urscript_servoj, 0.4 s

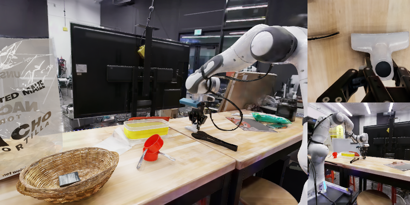R joints -9 18 -9 -107 4 125 73, 597 -194 15, 0 0 -100, 100 -6 0, 32. Camera -22 603 334, 79 -59 -18, -59 -80 6
servoj([-0.1637, 0.3153, -0.1631, -1.8619, 0.0620, 2.1844, 1.2763])
rq_move(163)

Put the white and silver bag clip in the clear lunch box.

servoj([-0.1639, 0.3077, -0.1631, -1.8721, 0.0694, 2.1850, 1.2595])
rq_move(255)
